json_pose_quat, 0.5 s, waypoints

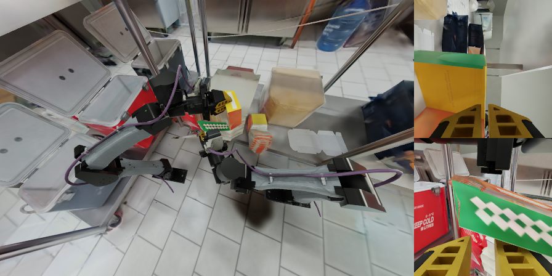R 137 88 334, 88 47 10, 47 -88 1, 17. L 201 20 437, 34 -94 -8, 4 -7 100, 2. Camera -84 9 716, 45 17 -88, 18 -98 -10
{"right": {"position": [0.137, 0.088, 0.334], "rotation": [0.176, -0.650, -0.165, -0.720], "gripper": 0.017}, "left": {"position": [0.201, 0.020, 0.437], "rotation": [0.670, 0.722, 0.135, 0.113], "gripper": 0.002}}

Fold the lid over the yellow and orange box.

{"right": {"position": [0.137, 0.087, 0.337], "rotation": [0.169, -0.651, -0.162, -0.722], "gripper": 0.004}, "left": {"position": [0.201, 0.022, 0.435], "rotation": [0.666, 0.723, 0.138, 0.120], "gripper": 0.000}}
